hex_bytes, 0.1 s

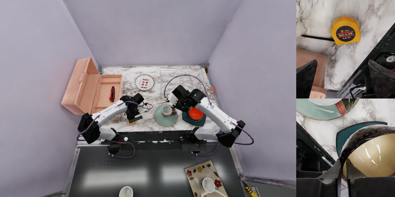R 238 755 333, -9 97 22, 44 -16 88, 7. L -138 852 319, 7 100 6, 36 3 -93, 85. Camera 950, 0 87 49, 100 0 0

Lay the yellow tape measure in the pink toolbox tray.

800800800800800800FFF8008008008008008000F6
